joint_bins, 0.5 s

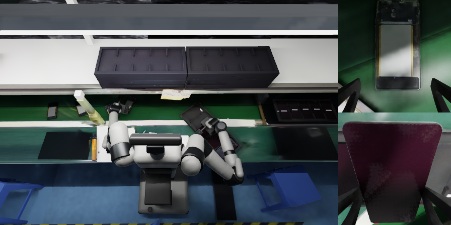R joints 42 59 33 -136 -46 -28 -80, 292 -331 116, 10 -9 -99, 79 61 3, 77. L joints 1 21 6 -88 -13 44 -41, 507 319 42, 47 -20 -86, -36 -93 1, 89. Camera -199 -39 1317, 46 -1 -89, -1 -100 1

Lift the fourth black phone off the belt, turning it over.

125 129 122 133 124 128 132 181 125 125 128 139 126 121 130 255
